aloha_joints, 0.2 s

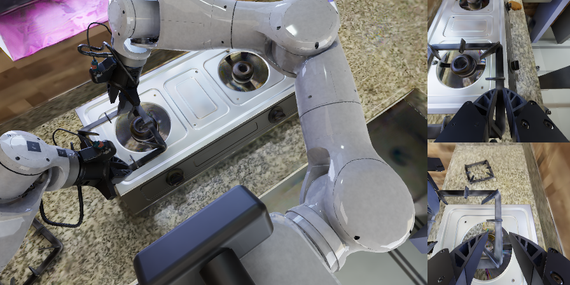R joints 9 -61 -14 -73 52 32 59, 499 -4 218, 1 50 -87, 100 -1 0, 41. L joints 36 -37 -39 -118 -14 56 -75, 338 59 195, -1 -51 -86, -100 0 1, 17. Camera 47 5 830, 34 -23 -91, -55 -83 1
[0.634, -0.648, -0.683, -2.062, -0.249, 0.969, -1.306, 0.19, 0.157, -1.066, -0.251, -1.274, 0.900, 0.561, 1.030, 0.46]

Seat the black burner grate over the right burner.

[0.584, -0.625, -0.625, -2.062, -0.318, 0.960, -1.249, 0.00, 0.119, -1.092, -0.250, -1.265, 0.902, 0.554, 0.992, 0.45]
